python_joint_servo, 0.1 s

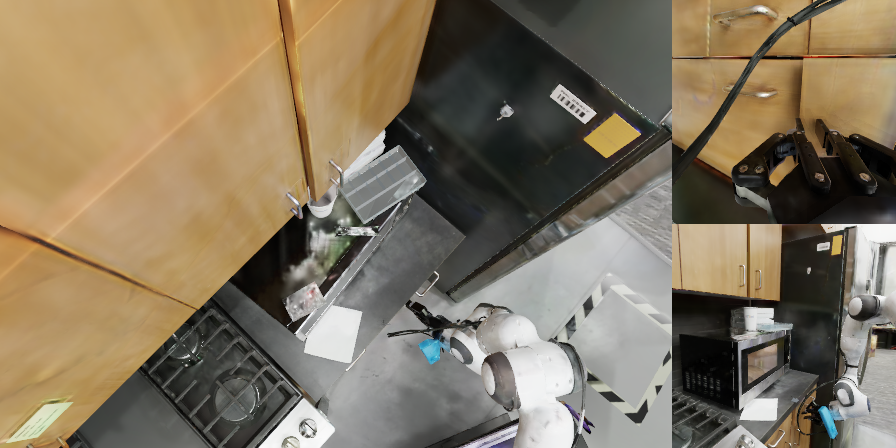R joints -20 46 6 -132 142 122 -94, 544 -2 -136, 79 37 -48, 43 21 88, 24. Camera 437 300 1589, 26 -10 -96, -37 -93 0
arm.servo_j([-0.343, 0.811, 0.106, -2.304, 2.472, 2.132, -1.636])
arm.gripper.move(0.024)

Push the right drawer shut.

arm.servo_j([-0.330, 0.814, 0.122, -2.275, 2.496, 2.150, -1.619])
